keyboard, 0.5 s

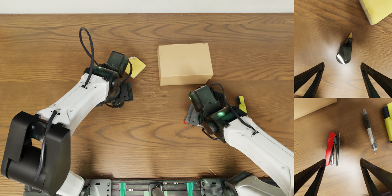R 209 725 181, 12 94 31, 94 -2 -33, 75. L -116 724 255, -3 99 15, 98 1 18, 84. Camera 789, 0 94 33, 100 0 0

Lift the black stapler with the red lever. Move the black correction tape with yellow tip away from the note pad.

R> a17 f4 s3 e3
